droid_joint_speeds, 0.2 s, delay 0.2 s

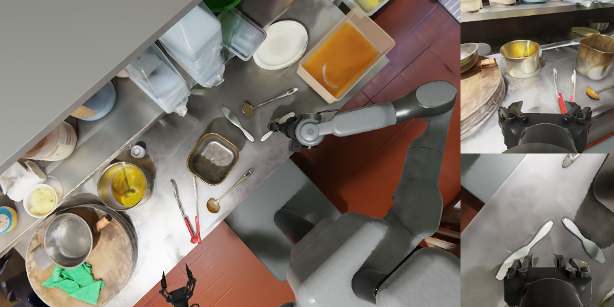R joints 11 27 -70 116 -24 -20 -59, 442 -209 63, 33 4 -94, 68 68 27, 42. L joints 97 -68 -89 -115 -6 29 72, 291 454 170, 75 -31 -58, -38 -93 0, 89. Camera 410 66 1319, 5 -5 -100, -67 -74 0

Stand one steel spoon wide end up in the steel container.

[-0.04, -0.16, 0.18, -0.35, 0.70, 0.22, 0.00, 0.47, 0.00, 0.00, 0.00, 0.00, 0.00, 0.00, 0.00, 0.00]
